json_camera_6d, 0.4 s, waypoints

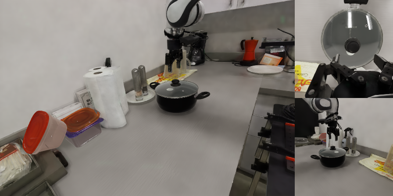R 148 -150 782, 10 89 45, -62 40 -67, 84. Camera 437, -12 -89 -44
{"arm": {"position": [0.148, -0.150, 0.782], "rotation": [0.776, 0.215, -0.593, -0.624, 0.403, -0.670], "gripper": 0.084}}

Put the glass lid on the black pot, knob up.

{"arm": {"position": [0.151, -0.153, 0.778], "rotation": [0.774, 0.193, -0.603, -0.622, 0.408, -0.668], "gripper": 0.084}}
